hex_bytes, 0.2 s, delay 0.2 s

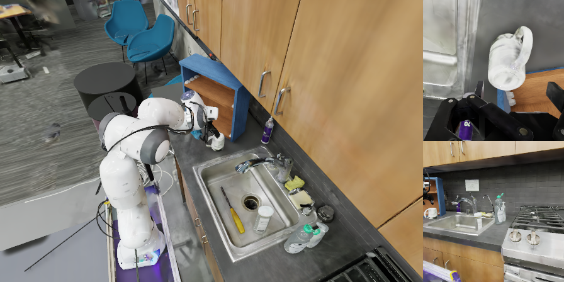R 14 888 899, 35 91 21, -56 2 83, 85. Camera 1160, 0 73 68, 100 0 0

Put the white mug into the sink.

7FD8018C27F97FD7FE01A
